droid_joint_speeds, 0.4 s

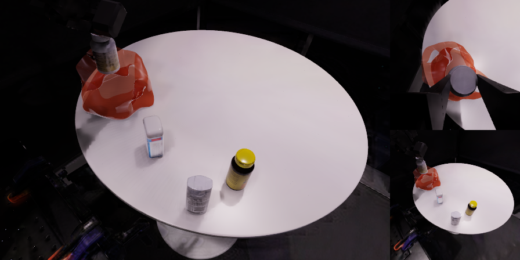R joints 26 109 103 -49 -1 0, 442 216 231, 50 26 -83, 44 -90 -2, 35. Camera 252 -286 478, 48 45 -75, 73 -68 6

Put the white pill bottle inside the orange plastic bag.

[-0.01, 0.05, -0.17, 0.23, -0.01, -0.01, 0.72]
